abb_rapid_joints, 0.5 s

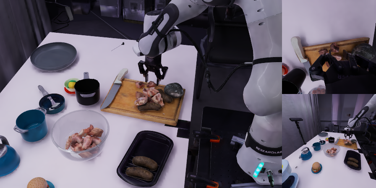R joints -50 37 7 -114 -4 150 -118, 432 -405 58, 0 4 -100, -97 23 1, 54. Camera 260 712 970, 15 -74 -66, -98 -20 0
MoveAbsJ [-50.4,37.4,6.9,-114.1,-4.1,149.9,-117.9], vmax, fine, tool0;
g_MoveTo 53.9;

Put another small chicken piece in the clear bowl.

MoveAbsJ [-48.6,40.6,5.0,-113.0,-6.2,153.7,-116.5], vmax, fine, tool0;
g_MoveTo 54.1;
